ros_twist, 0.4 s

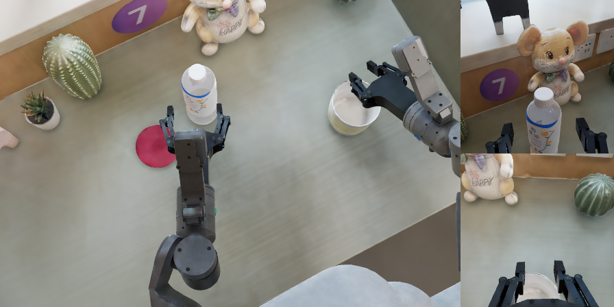R 383 -338 163, 83 9 -55, 11 -99 -1, 33. L 431 -34 236, 88 -41 -25, -41 -91 3, 72. Camera 146 47 1149, 21 -11 -97, -45 -89 0

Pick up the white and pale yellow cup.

right_twist: {linear: {x: -0.076, y: -0.033, z: -0.038}, angular: {x: -0.01, y: -0.03, z: -0.10}}
right_gripper: {position: 0.032}
left_twist: {linear: {x: -0.055, y: 0.046, z: -0.088}, angular: {x: -0.07, y: 0.14, z: -0.01}}
left_gripper: {position: 0.072}
